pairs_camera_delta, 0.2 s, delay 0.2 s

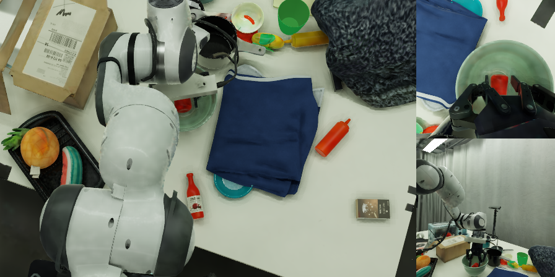R -60 -81 1324, 6 54 84, -99 16 -4, 56. Camera 1322, 0 -22 -98

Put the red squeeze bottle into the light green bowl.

position x=+2 y=-23 z=-41 rotation rx=+0.3 ry=+0.2 rz=+0.5 grip=+7
